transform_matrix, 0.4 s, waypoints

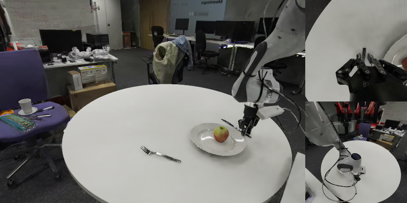R 375 -323 12, -1 0 -100, 35 94 0, 32. Camera 179 568 566, 63 -64 -43, -72 -70 0
matrix: -0.937 0.349 -0.010 0.375 0.349 0.937 0.001 -0.323 0.010 -0.002 -1.000 0.012; gripper: 0.032

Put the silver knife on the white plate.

matrix: -0.938 0.348 -0.007 0.375 0.348 0.938 0.001 -0.323 0.007 -0.002 -1.000 0.017; gripper: 0.000
